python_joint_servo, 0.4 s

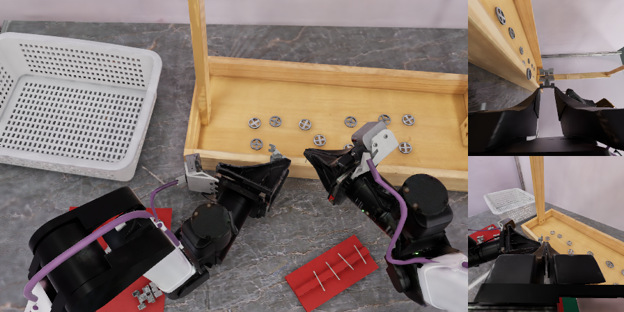R joints 17 84 23 60 -24 -1, 351 -116 158, 74 67 0, 67 -74 0, 0. L joints -51 127 45 81 -24 -90, 356 -68 92, 90 -45 -2, 2 -1 100, 31. Camera -23 -3 841, 47 2 -88, 3 -100 0
right.servo_j([0.302, 1.470, 0.405, 1.046, -0.420, -0.018])
right.gripper.move(0.000)
left.servo_j([-0.885, 2.209, 0.777, 1.418, -0.420, -1.568])
left.gripper.move(0.031)

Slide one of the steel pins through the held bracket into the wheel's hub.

right.servo_j([0.302, 1.470, 0.406, 1.047, -0.422, -0.018])
left.servo_j([-0.873, 2.242, 0.825, 1.402, -0.416, -1.568])
left.gripper.move(0.000)
